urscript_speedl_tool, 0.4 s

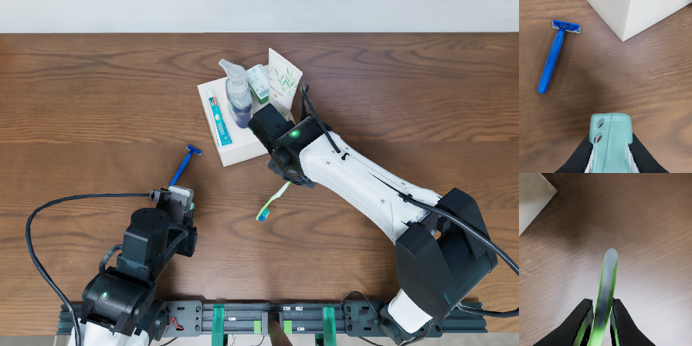R 90 705 252, 16 96 22, 89 -4 -45, 10. L -150 682 145, 20 70 68, 97 -2 -25, 19. Camera 788, 0 95 32, 100 0 0

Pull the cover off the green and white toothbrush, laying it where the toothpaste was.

speedl(in_tool([0.053, 0.077, 0.034, 0.00, 0.00, 0.05]), a=5) # right
rq_move(255) # right
speedl(in_tool([0.017, -0.104, 0.047, -0.05, -0.01, 0.05]), a=5) # left
rq_move(237) # left
